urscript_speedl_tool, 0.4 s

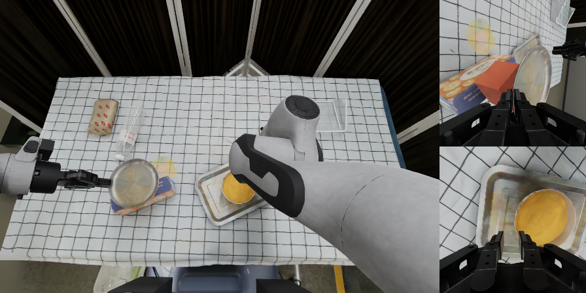R 121 721 216, -13 99 -8, -81 -15 -57, 21. L -308 634 146, 77 63 4, 63 -77 3, 4. Camera 833, 1 93 37, 100 -1 0

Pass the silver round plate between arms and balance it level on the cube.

speedl(in_tool([0.000, 0.000, 0.000, 0.00, 0.00, 0.00]), a=5) # right
rq_move(193) # right
speedl(in_tool([-0.001, -0.010, 0.001, 0.01, -0.01, 0.00]), a=5) # left
rq_move(255) # left
